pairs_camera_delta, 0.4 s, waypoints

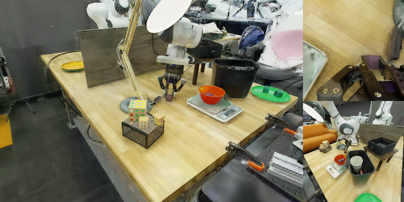R 84 -20 850, -14 98 15, -93 -18 30, 26. Camera 423, 1 -87 -49

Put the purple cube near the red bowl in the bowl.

position x=+25 y=-45 z=-34 rotation rx=+0.2 ry=-6.6 rz=-3.9 grip=-26
